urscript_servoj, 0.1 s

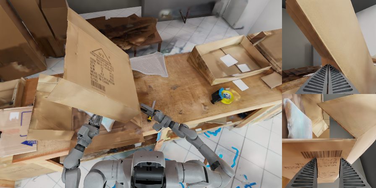R joints -56 -57 -22 -122 -44 20 -4, 471 34 244, 52 85 1, -1 -1 100, 61. L joints 118 7 -51 -156 -51 4 -32, 363 297 377, 94 -34 6, -34 -94 1, 0. Camera -106 42 1309, 55 0 -84, 3 -100 2
servoj([-0.9856, -0.9934, -0.3756, -2.1372, -0.7707, 0.3496, -0.0684]) # right
rq_move(125) # right
servoj([2.0540, 0.1174, -0.8951, -2.7165, -0.8880, 0.0745, -0.5649]) # left
rq_move(255) # left

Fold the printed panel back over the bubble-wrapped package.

rq_move(126) # right
servoj([2.0535, 0.1094, -0.8750, -2.6940, -0.8650, 0.0604, -0.5773]) # left
